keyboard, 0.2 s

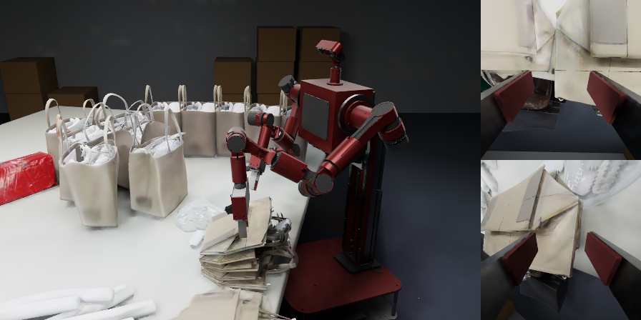R 51 701 1600, -24 87 -43, 18 47 86, 55. L 11 678 1212, 8 100 -2, 7 1 100, 63. Camera 900, 0 34 94, 100 0 0

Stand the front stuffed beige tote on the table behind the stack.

R> r6 w4 j1 z18 L> d1 r6 j1 z22
